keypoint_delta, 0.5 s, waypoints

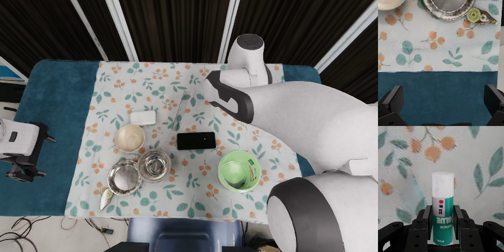R 165 742 405, 1 100 1, -85 1 -53, 22. L -400 573 129, 2 100 0, -3 0 -100, 85. Camera 828, 1 93 36, 100 -1 0

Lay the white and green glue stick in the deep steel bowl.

R433466425481501488520500510 L497503503498499498499501498
